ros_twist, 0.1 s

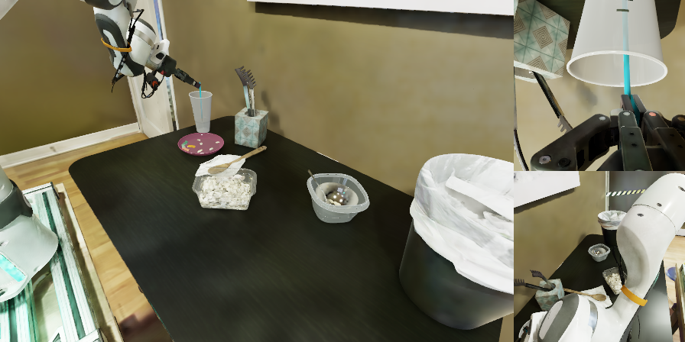R 661 488 211, 79 -22 -57, 22 97 -7, 5. Camera 137 -496 519, 56 61 -56, 76 -65 5

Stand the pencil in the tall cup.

twist: {linear: {x: -0.002, y: -0.003, z: -0.029}, angular: {x: 0.00, y: -0.01, z: -0.03}}
gripper: {position: 0.000}
